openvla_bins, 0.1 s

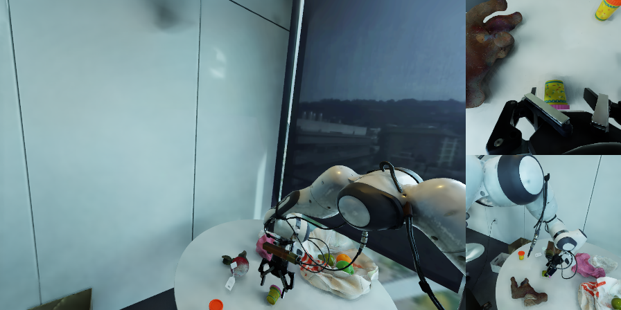R 160 568 776, -35 89 -27, -80 -14 58, 88. Camera 702, 8 -99 -15

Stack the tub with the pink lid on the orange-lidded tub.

128 128 128 129 128 128 255
